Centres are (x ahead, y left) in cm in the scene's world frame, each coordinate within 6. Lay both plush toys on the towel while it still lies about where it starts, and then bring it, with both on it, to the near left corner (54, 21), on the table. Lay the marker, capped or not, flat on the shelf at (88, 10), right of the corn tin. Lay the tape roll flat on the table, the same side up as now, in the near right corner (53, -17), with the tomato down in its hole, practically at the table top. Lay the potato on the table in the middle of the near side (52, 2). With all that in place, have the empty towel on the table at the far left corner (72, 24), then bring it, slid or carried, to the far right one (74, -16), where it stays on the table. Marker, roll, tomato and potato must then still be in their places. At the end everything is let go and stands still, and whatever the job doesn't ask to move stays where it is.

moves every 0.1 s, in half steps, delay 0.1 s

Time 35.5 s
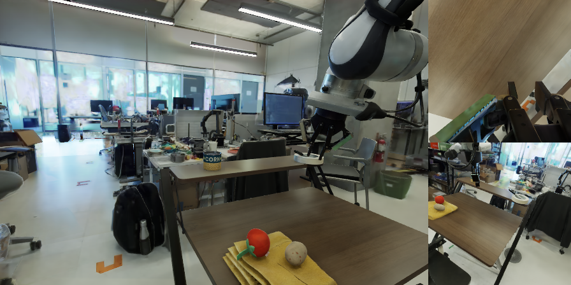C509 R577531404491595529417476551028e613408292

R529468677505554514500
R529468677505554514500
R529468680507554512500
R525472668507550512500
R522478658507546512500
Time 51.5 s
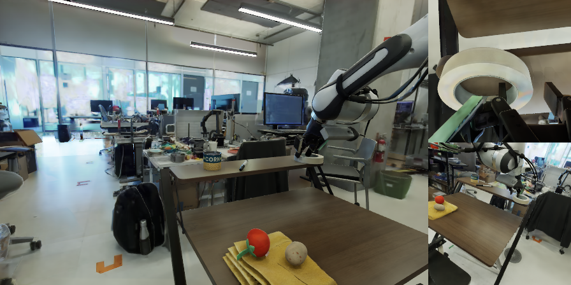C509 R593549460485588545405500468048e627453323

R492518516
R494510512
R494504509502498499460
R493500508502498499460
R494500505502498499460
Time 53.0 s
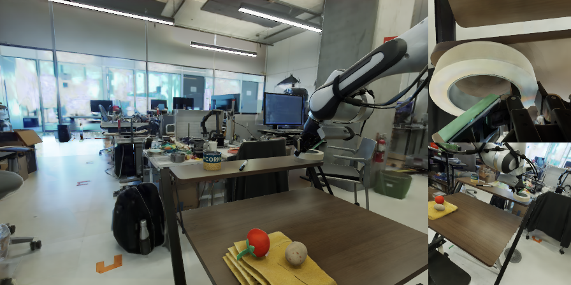C509 R591544463484587547405500467022e626455324

R515474469
R514482472
R514486475
R513486478
R513486480
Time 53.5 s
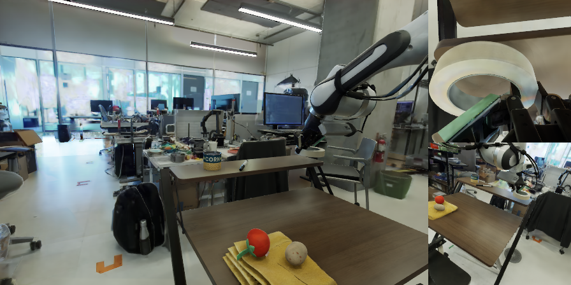C509 R591543461484587546406500467022e627451323

R511488482
R509498481
R503512480
R499522481
R496522488
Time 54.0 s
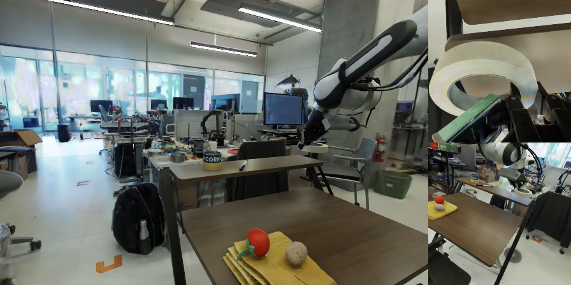C509 R593539460484588546405500468022e627447322

R496516495
R497506502
R498498507
R498496507
R498498507
R498498507
R498498507
R499498506
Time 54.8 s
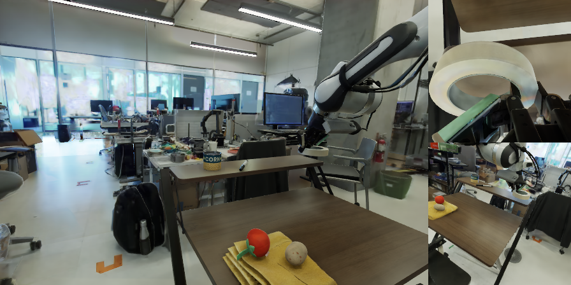C509 R593541459484588545405500468022e627447322

R499500506
R500504503
R500506503
R498506501
R498506501
R498506501
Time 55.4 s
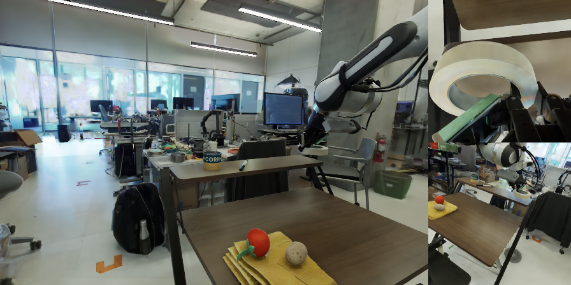C509 R593541459484588545405500468022e627447322

R498504501
hold
hold
hold
hold
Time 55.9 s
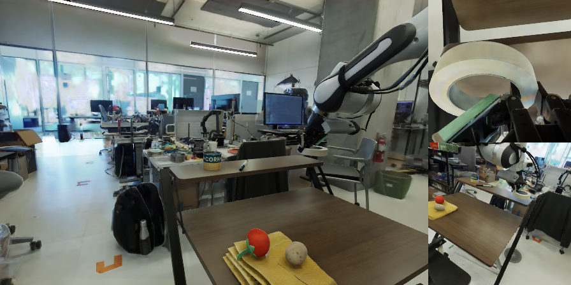C509 R593541459484588545405499468022e627447322

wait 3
R509500476
R515502454499504498490
R529504404499508498490
R544500361499510498490
R557502321498512497490
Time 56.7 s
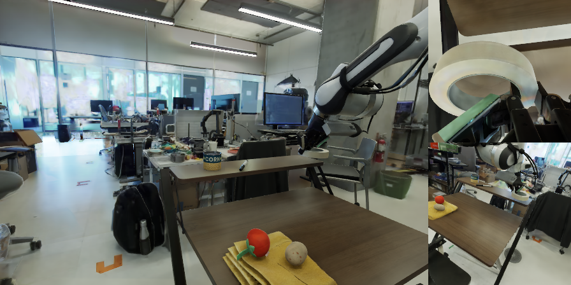C509 R594544454484587546405499470022e628442320

R565504292496514495490
R569518277495514496490
R569532270495516496490
R564548274496516498490
R561558280496516498490
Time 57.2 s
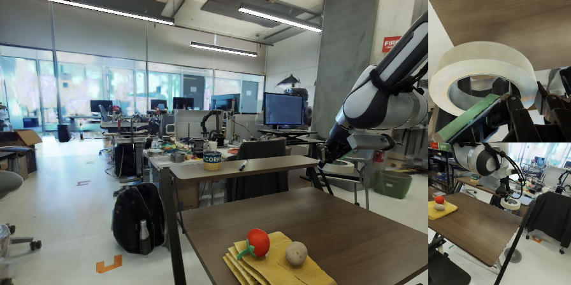C509 R603552424490589545402500478022e628426313

R557564288497514500490
R554564298499514498490
R550562319500514500490
R545560339502512499490
R534564381502508499490
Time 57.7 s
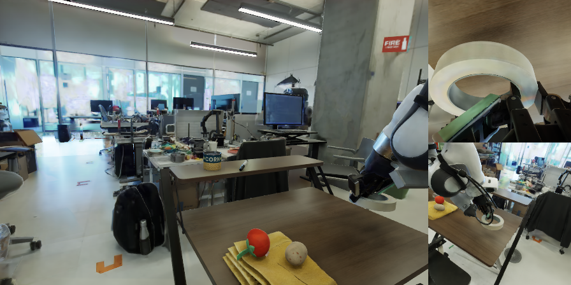C509 R611568392494590544401499487022e625423310

R527574415
R519566449
R513554470
R508540484
R505528494
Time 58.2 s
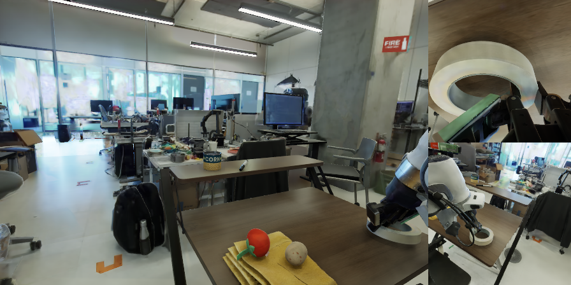C509 R615581381495590543401500488022e624429314

R504512499
R504502499
R505500496
R504500495
R505500494503502500524
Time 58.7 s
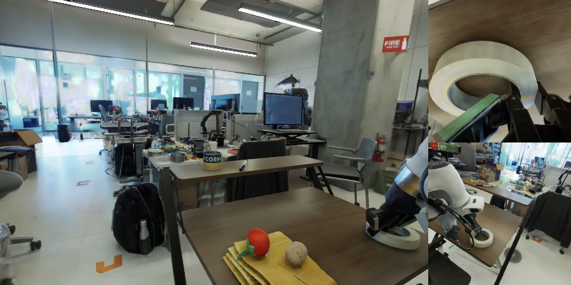C509 R614582382495590544401500488022e623432316

R505500494503502500524
R504500492502500499524
R502498493500500500516
R501498492500500500506
R500496493
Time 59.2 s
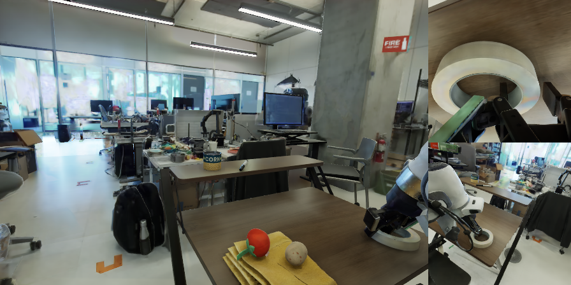C509 R615583382495589545401500489046e623433316

R501496494
R499496496
R499496498
R497496500
R498496501
R498496501
R498496501
R498496501
hold
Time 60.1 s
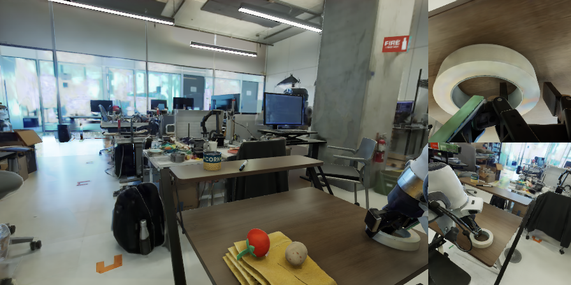C509 R615583381495589545401500489046e623433316

hold
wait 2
R499500496
R499478496494500499500
R499456498493498498500
R493414498489498498500
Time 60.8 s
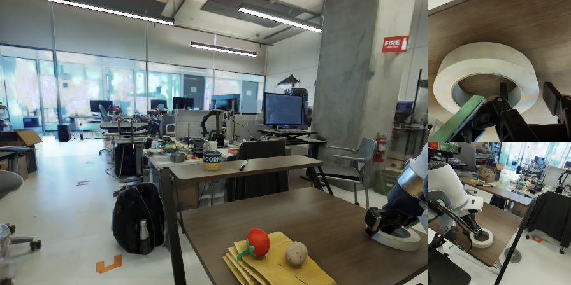C509 R615580382495590544401500489046e623427312

R488378494483498497500
R457376482480498497500
R427386469478498497500
R385418453476496495534
R354452444476496495534
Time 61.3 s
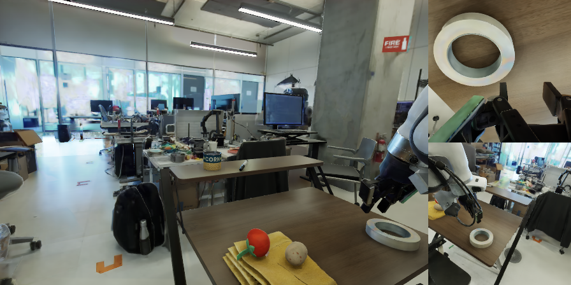C509 R602561379496595532401500488054e618413300

R338474443478498497531
R336486450479500495521
R340490462481500494512
R343490472481500494500
R343488477481500494500
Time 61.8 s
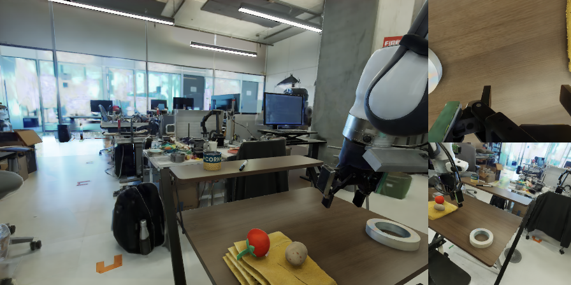C509 R573557366496598519401499486080e605408287

R343490482481500494500
R342492485481500494500
R339498487482500493500
R347506491482500493500
R352512492484500495500
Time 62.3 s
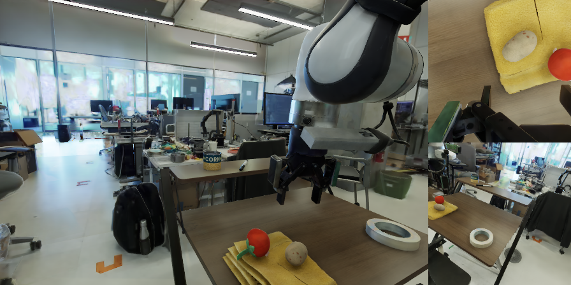C509 R540551356498600505401499485080e595411282

R387518502488500494500
R416522510491502494500
R453524520495502496500
R475524526
R489522526
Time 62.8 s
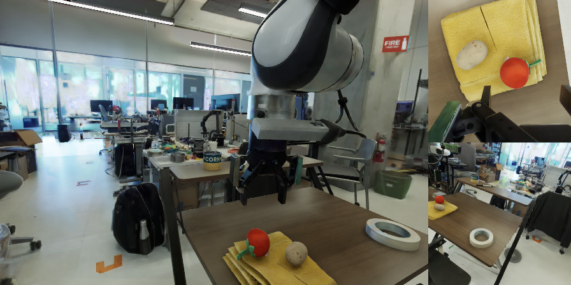C509 R527551353499600500401499484080e590415282

R495518524
R497516522
R497516522
R498514521
R499512516
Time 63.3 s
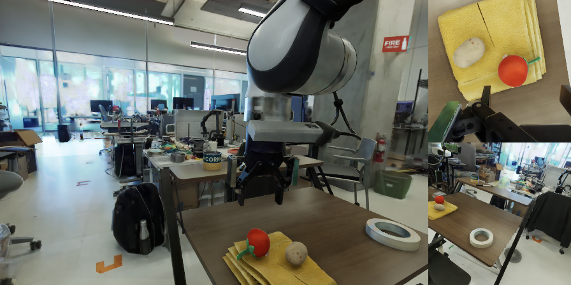C509 R527553355500600499401500485080e589417283

R499508508
R497502502
R498498497
R499496496
R502496496
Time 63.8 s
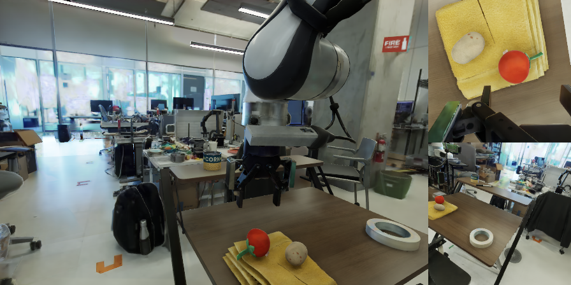C509 R526554357500600499401500485080e588419284

R503496498
R503496498
R503496498
R503496498
R503496498
R503496498
R505506496502528499500
R505518496502558499500
R506530495502580499500
R506538498502592499500
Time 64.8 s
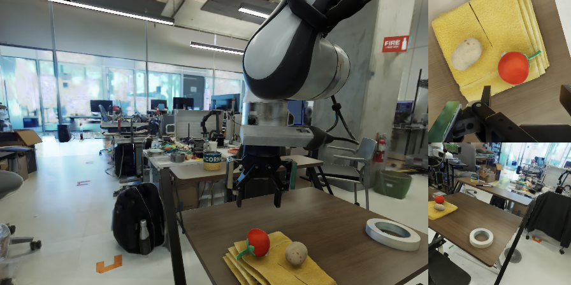C509 R527555356500600499400500507080e587419284

R503546500502596499500
R501550504504598499500
R499554506506590498500
R497554510506582498500
R497572512507554500500
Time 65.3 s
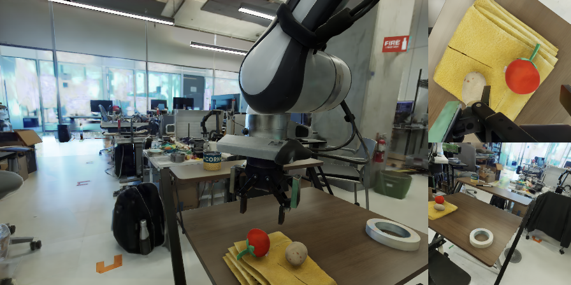C509 R529562354501600496423503564080e583423283

R495586516507530500500
R493586520507514500500
R490578520507506500500
R486564518507504502500
R483550517505502504500
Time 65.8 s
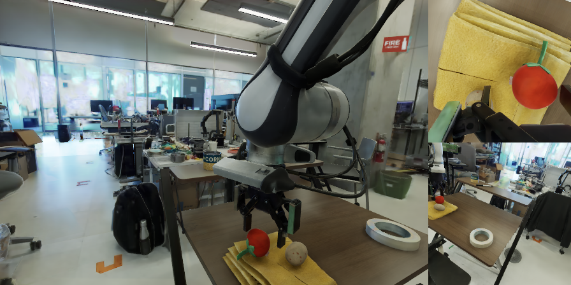C509 R530573354502600497429503571080e579429283

R483534517505502504500
R486522518505500504500
R486514518505500504500
R487512517505502504500
R489512516505502504460
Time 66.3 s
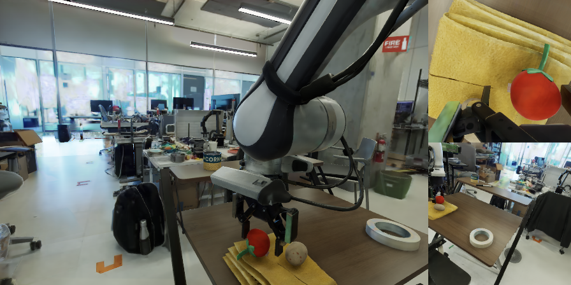C509 R529576354502600498430503571078e577432284

R491514514505502504460
R494514512504500502460
R496512508503500500460
R496506505501498502460
R497502502500498500460
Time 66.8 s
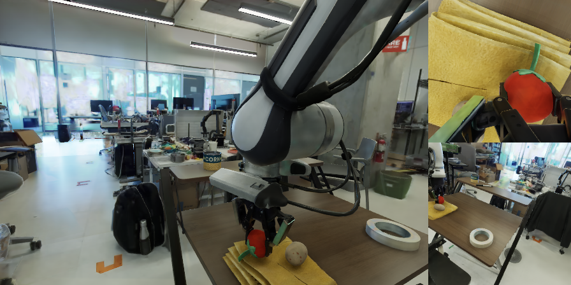C509 R528578356500600500430500572043e577433285

R500478500500498500460
R503456500500498500460
R513424500500498500460
R522394499
R528392491
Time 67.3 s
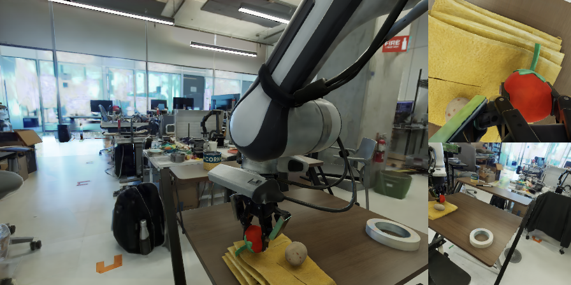C509 R526571360498600502431497572043e578431284

R536402481495496496490
R535430474494496495490
R533458471495494494490
R531476472497494492490
R530486473497494492490
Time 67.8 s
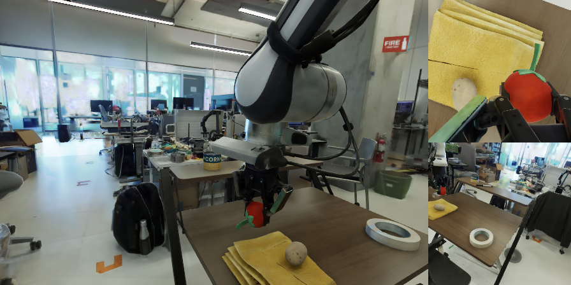C509 R527563359497600501431498573043e581425282

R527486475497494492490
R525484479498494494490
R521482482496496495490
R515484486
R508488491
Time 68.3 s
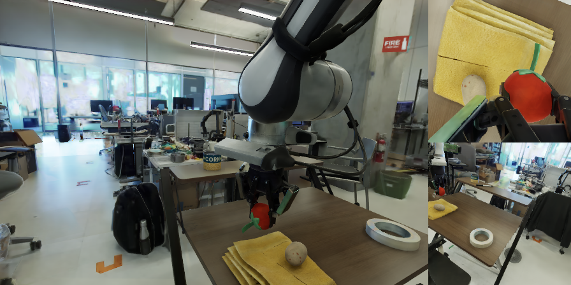C509 R530561357500600500430500571037e582423281

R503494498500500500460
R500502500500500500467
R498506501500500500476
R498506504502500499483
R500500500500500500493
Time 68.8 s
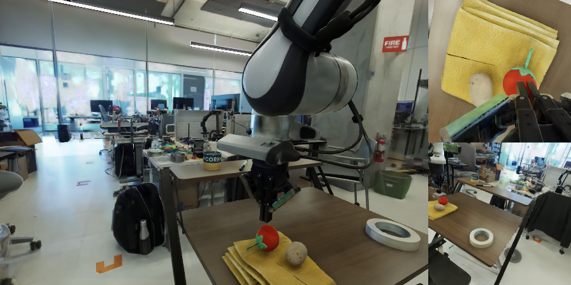C509 R531560356500600499430501571000e583421280

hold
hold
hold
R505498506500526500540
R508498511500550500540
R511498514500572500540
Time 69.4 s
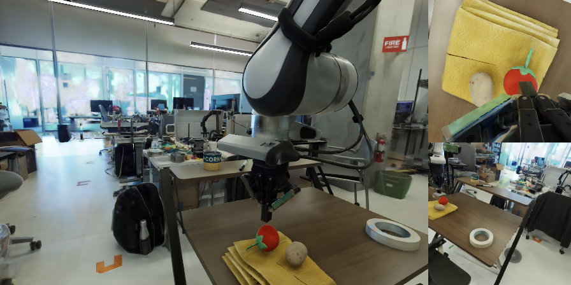C509 R532560357501600499435501576012e583421280

R511498514501584502540
R508502514501588502540
R508504514501590502540
R502508509501566502535
R498510507500542500525
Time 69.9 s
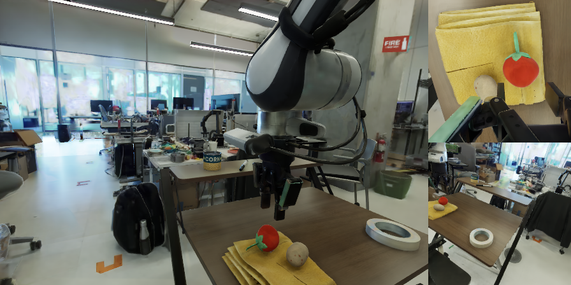C509 R536558360501600500477500597061e582421278

R492512503500522500515
R491512502498514501505
R490512503500510503500
R491512504500510503500
R492510506501508502500
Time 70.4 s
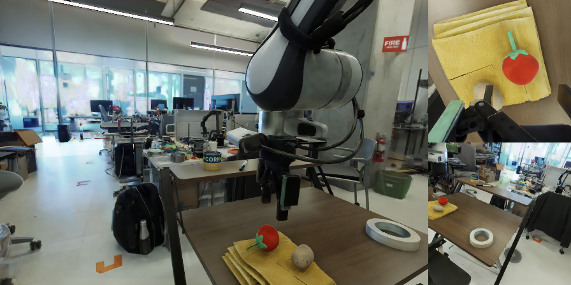C509 R536558359500600499485501599076e581421278

R490508507
R492504509
R493502508
R496500505
R498500504
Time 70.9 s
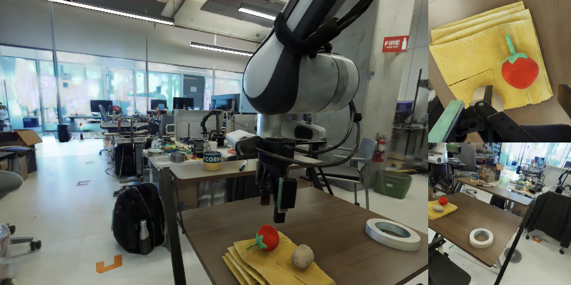C509 R535559360500600500487500599076e580422278

hold
hold
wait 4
R499522498500478500500
R497544500499458498500
R497574500499454498500
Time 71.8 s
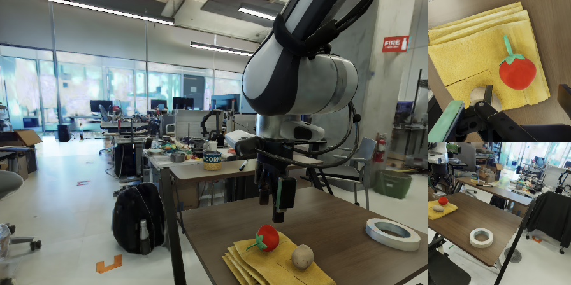C509 R534561360500600500481500598076e579424279

R497594502499460498500
R500588507500472500500
R499574508498482501500
R496552511498488501500
R492534509498492504500
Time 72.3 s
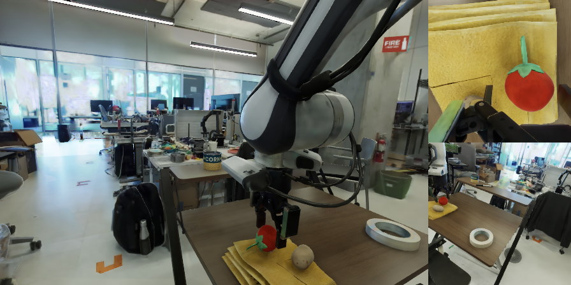C509 R535576359502600501467500594076e577432282

R489516508498492504500
R489508506496494505500
R491502504496494505500
R492500503496494505500
R494500502496494505460
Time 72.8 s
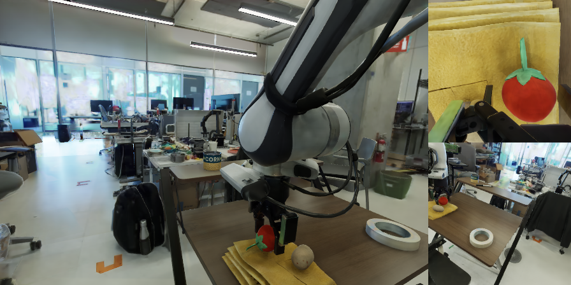C509 R535578360502600501466499594076e576434283

R494500499496494505460
R496500501497496502460
R497500500498498501460
R499498498498498501460
R499498496500498500460
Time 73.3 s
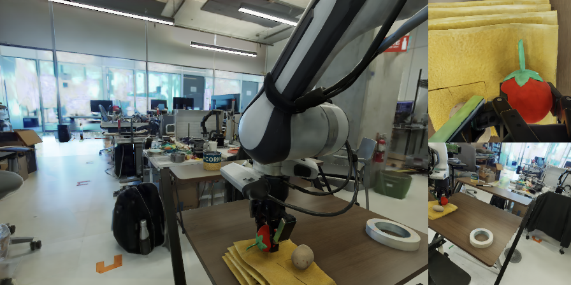C509 R534578360500600500464500593046e577434285

R500498497500500500460
R500498497500500500460
R503476498
R503454498
R510422500
R522396499
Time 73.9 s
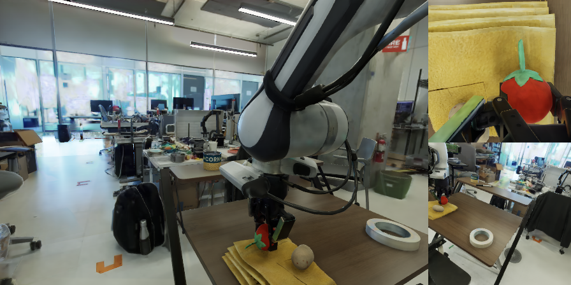C509 R533575361499600501464499593046e578432284

R532396493
R536408485498500494490
R535438479498500494490
R531466477497500492490
R526486478497498492490
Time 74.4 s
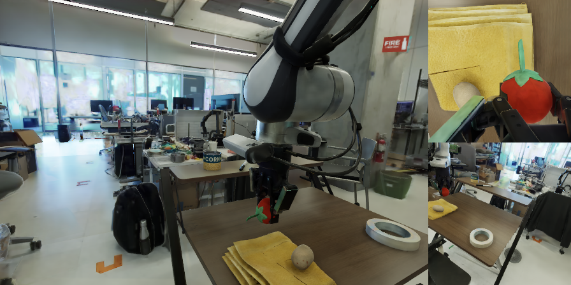C509 R534562363497600501465498594046e581424282

R524494482498498491490
R521494485500498493490
R519492486500498493490
R516492488
R511490492
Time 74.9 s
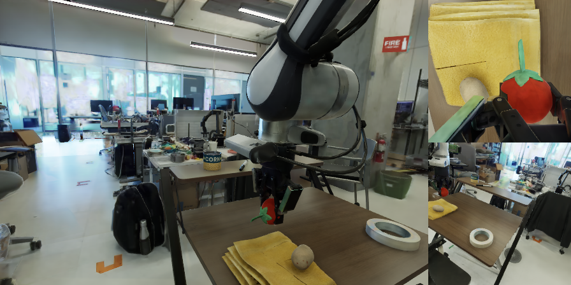C509 R536562361500600500463500593046e582423281

R505492496
R502494499
hold
hold
hold
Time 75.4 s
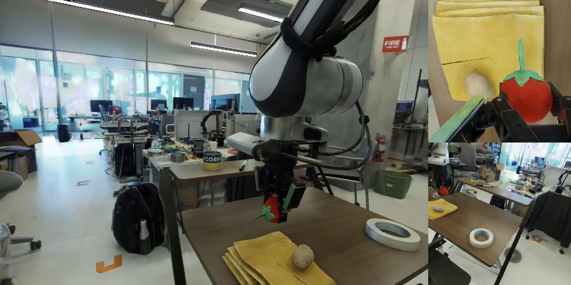C509 R537560361500600500463500593046e582422280

R498504501
R498504501
R498504501
R498504501
R498504501
R498504501
R518504507500496500490
R538504511500490500490
R580504520500480500490
R614502533501470502490
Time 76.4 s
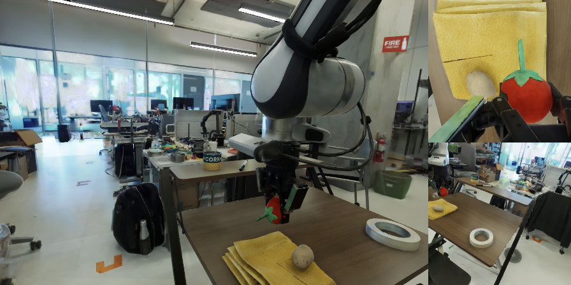C509 R543562361502600499460502592046e585421282

R645498542502462503490
R663492541501456504490
R665488537500454507490
R661488533500452507490
R657488531500452507490
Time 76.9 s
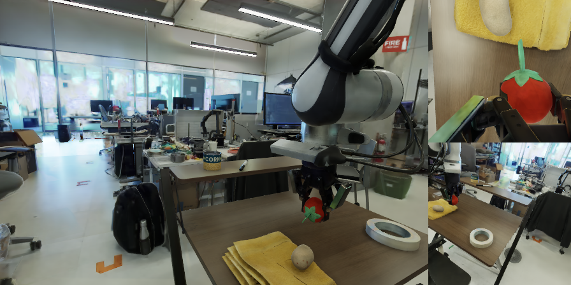C509 R574563370503600499440503580046e595417289

R655488532502452506490
R654490533502452506490
R654492533502450506490
R655492535502450506490
R655492537502450506490
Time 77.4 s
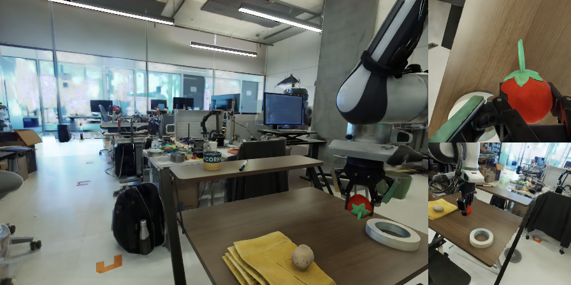C509 R605563376502600498421503561046e608414297

R642492537504454505490
R626494536504458505490
R590494528505468504490
R562494524505474504490
R527494520505482504490
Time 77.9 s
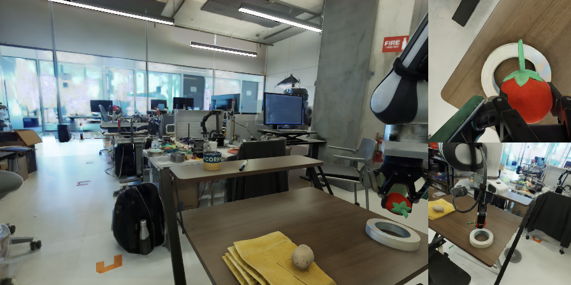C509 R627563380502600498411503545046e618414301

R507494517505486504490
R497494517505490504490
R496494515505492504490
R500492517505492504490
R503492518505494504490
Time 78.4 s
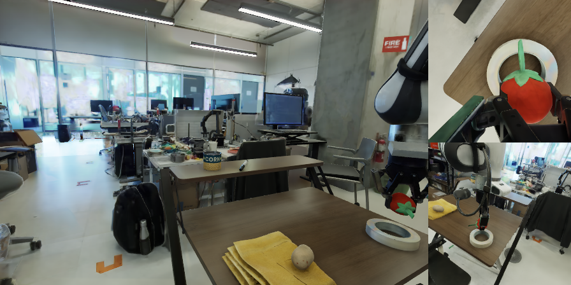C509 R626563380501600498409502542046e620414302

R505494514504496502490
R504496509
R501498504
hold
R496502498
